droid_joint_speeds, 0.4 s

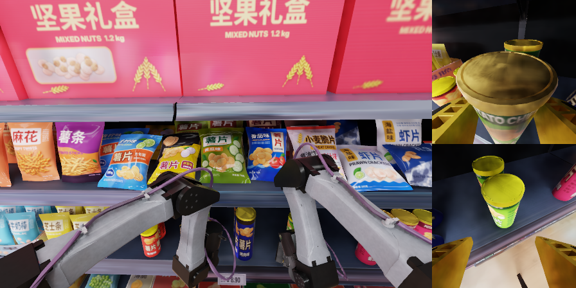R joints 17 174 50 78 32 28, 356 -259 -247, 73 -33 -60, -41 -91 0, 92. L joints -40 179 76 85 -59 -14, 429 103 -183, 93 33 -16, 33 -94 -3, 68. Camera -132 -6 385, 91 5 -40, 4 -100 -2

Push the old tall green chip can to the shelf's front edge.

[0.00, 0.00, 0.00, 0.00, 0.00, 0.00, 0.00, -0.03, 0.05, 0.02, -0.02, -0.04, -0.05, 0.38]
